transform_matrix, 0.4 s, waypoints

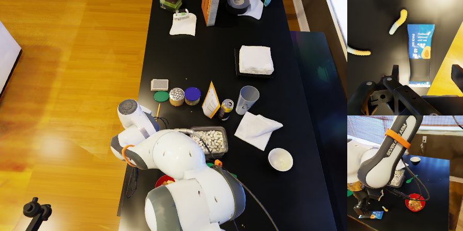R 523 404 94, 3 1 -100, -54 84 -1, 74. Camera 183 132 1138, 44 13 -89, 29 -96 0
matrix: -0.842 -0.539 0.025 0.523 -0.539 0.842 0.008 0.404 -0.025 -0.007 -1.000 0.094; gripper: 0.074

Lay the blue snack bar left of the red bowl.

matrix: -0.834 -0.552 -0.006 0.534 -0.552 0.834 -0.001 0.413 0.005 0.002 -1.000 0.083; gripper: 0.075
